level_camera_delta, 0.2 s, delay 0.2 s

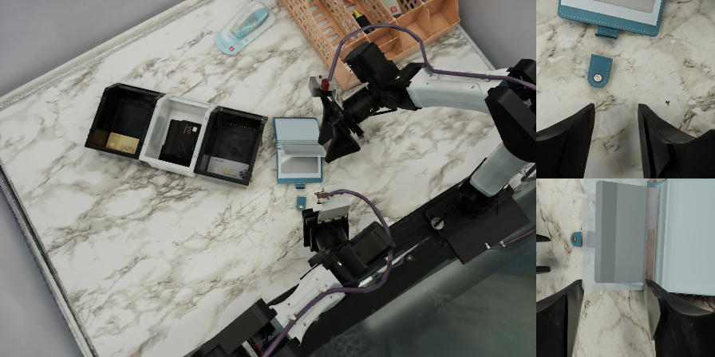R 127 996 335, -78 44 -44, -17 53 83, 56. L 106 1017 183, -22 57 80, 97 6 23, 39. Camera 1062, 0 97 25, 100 0 0

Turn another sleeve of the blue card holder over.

R510512477495489487459 L499491503518496500499
